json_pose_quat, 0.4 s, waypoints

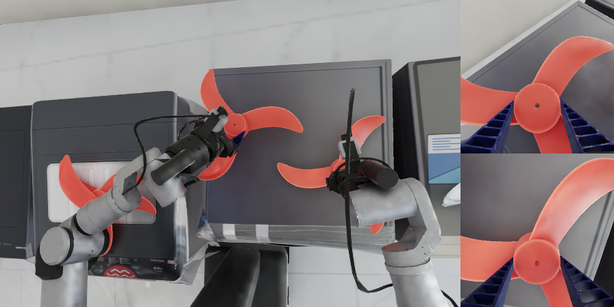R 452 -406 84, 25 7 -97, 26 -97 0, 68. L 580 -96 144, 54 -49 -69, -67 -74 0, 66. Camera 453 -238 894, 6 20 -98, 2 -98 -20
{"right": {"position": [0.452, -0.406, 0.084], "rotation": [0.018, -0.983, -0.129, -0.129], "gripper": 0.068}, "left": {"position": [0.580, -0.096, 0.144], "rotation": [0.142, 0.857, -0.330, 0.370], "gripper": 0.066}}

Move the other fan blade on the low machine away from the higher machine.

{"right": {"position": [0.447, -0.420, 0.060], "rotation": [0.018, -0.983, -0.127, -0.128], "gripper": 0.027}, "left": {"position": [0.592, -0.108, 0.089], "rotation": [0.139, 0.859, -0.326, 0.370], "gripper": 0.026}}
